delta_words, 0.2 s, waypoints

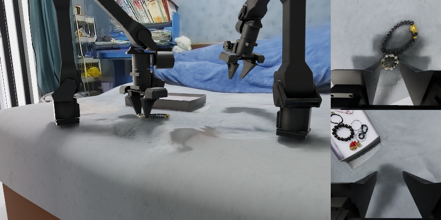R 279 45 929, -17 94 29, 87 0 50, 59. L -77 156 757, 0 100 0, 67 0 -74, 36. Camera 172, 0 19 98, 100 1 0

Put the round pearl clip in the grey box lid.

R open 1 L right 1 up 25 tipaway 0 close 36
